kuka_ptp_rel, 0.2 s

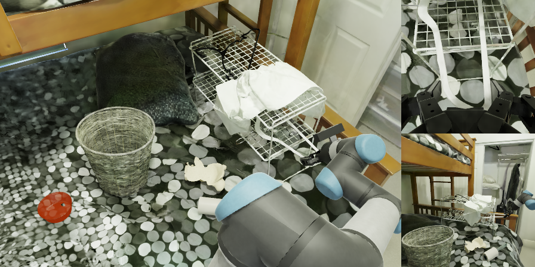R joints -207 -61 93 -138 -58 -69, 738 -86 245, 46 36 -82, 70 -71 8, 70. Camera -29 44 1106, 63 23 -74, 34 -94 0

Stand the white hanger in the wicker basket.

PTP_REL {A1 -1.21, A2 2.04, A3 -4.41, A4 7.55, A5 2.17, A6 -1.38}
GRIP(30.4)
